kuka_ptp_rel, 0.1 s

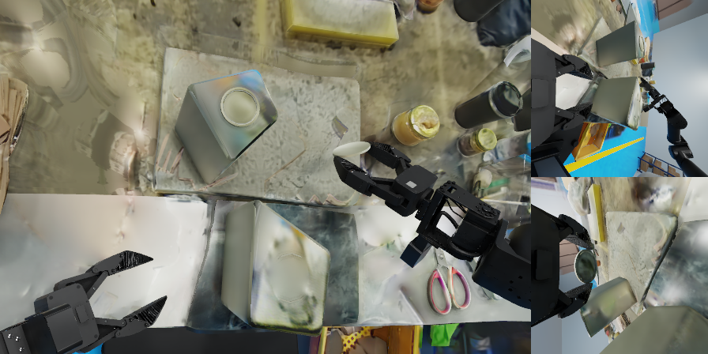R joints -15 -61 27 -116 97 -33 12, 502 -182 194, 65 51 -56, -41 86 31, 81. L joints -39 95 -84 -125 46 -16 -23, 294 173 198, 28 -84 -47, -95 -32 0, 56. Camera 321 201 894, 18 -29 -94, -7 -96 29

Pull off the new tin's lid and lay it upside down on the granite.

R: PTP_REL {A1 0.00, A2 2.27, A3 3.74, A4 3.64, A5 10.16, A6 3.62, A7 -2.86}
R: GRIP(77.1)
L: GRIP(55.4)
